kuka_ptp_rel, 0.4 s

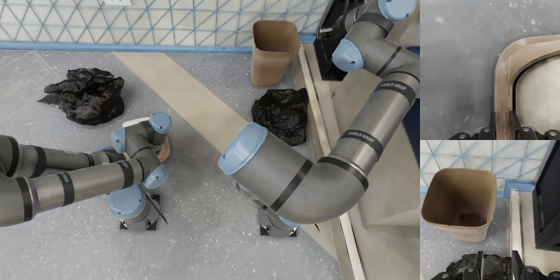R joints 52 -106 103 -115 -65 -39, 530 -372 430, 59 7 -80, 12 -99 0, 35. L joints 36 -118 155 -108 -83 -161, 205 275 23, -9 33 -94, 96 28 1, 19. Camera -194 4 1030, 46 1 -89, 4 -100 2

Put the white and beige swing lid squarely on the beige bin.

R: GRIP(35.5)
L: PTP_REL {A1 -0.06, A2 -5.50, A3 -4.78, A4 10.35, A5 -0.01, A6 -0.05}
L: GRIP(0.1)
